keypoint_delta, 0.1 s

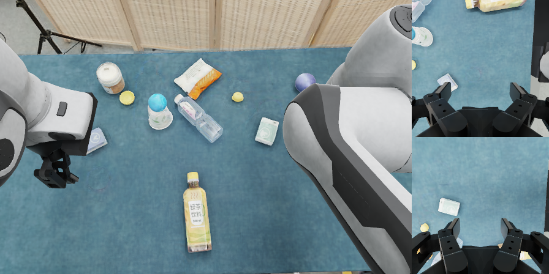R 218 563 226, -1 100 1, -7 1 -100, 60. L -243 537 182, 2 100 -2, -5 -2 -100, 85. Camera 836, 0 93 38, 100 0 0

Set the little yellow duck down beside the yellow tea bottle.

R489518527500500503501499494
